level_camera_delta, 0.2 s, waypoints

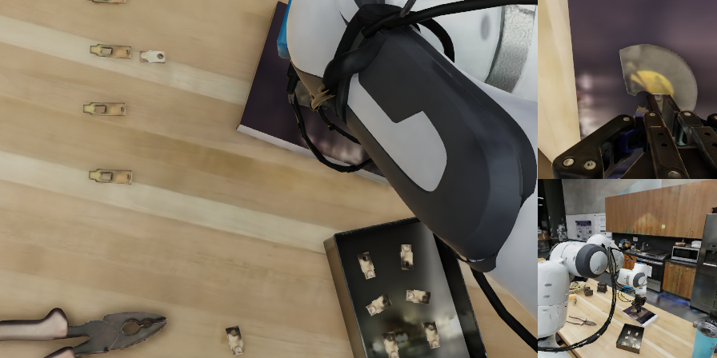R 263 660 313, 0 100 0, 27 0 96, 11. Camera 695, 25 92 29, 96 -26 0

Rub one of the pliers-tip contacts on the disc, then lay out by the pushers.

R505498499499500500489
